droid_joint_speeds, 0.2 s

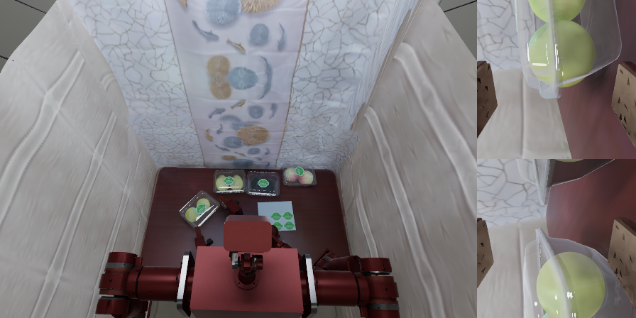R joints -75 101 47 -64 30 0 58, 453 127 68, 70 68 -22, -15 -15 -98, 55. L joints 79 83 2 -85 68 106 -17, 289 229 68, 93 32 -21, -20 -7 -98, 54. Camera -130 0 1373, 54 3 -84, 3 -100 -2

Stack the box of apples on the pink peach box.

[0.19, 0.10, -0.06, 0.32, 0.01, -0.13, 0.09, 0.27, -0.05, -0.02, -0.04, -0.01, -0.04, -0.05, 0.01, 0.28]
